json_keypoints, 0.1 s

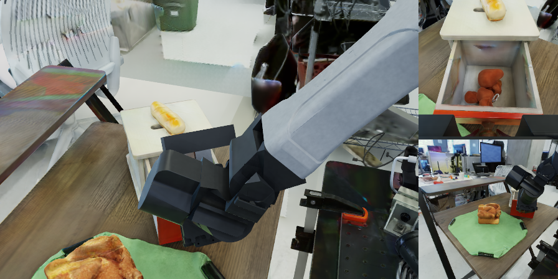R 431 20 49, 48 -65 -59, -80 -60 0, 22. Camera 266 450 531, 27 -78 -57, -95 -33 0
{"arm": {"points": [373.0, 97.4, 120.1, 447.5, 32.2, 49.2, 414.1, 7.2, 49.4]}}

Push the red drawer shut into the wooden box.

{"arm": {"points": [387.9, 71.9, 137.0, 460.5, 10.9, 60.9, 428.9, -13.7, 60.9]}}
